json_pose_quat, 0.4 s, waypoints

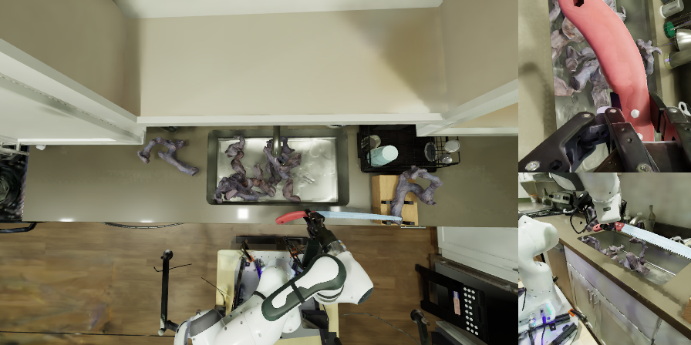R 344 -92 205, 61 42 -67, 75 -4 66, 30. Camera 420 54 1150, 9 6 -99, 5 -100 -6
{"arm": {"position": [0.344, -0.092, 0.205], "rotation": [0.100, 0.602, 0.686, 0.396], "gripper": 0.030}}

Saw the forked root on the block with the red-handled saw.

{"arm": {"position": [0.340, -0.027, 0.185], "rotation": [-0.018, 0.657, 0.700, 0.279], "gripper": 0.000}}
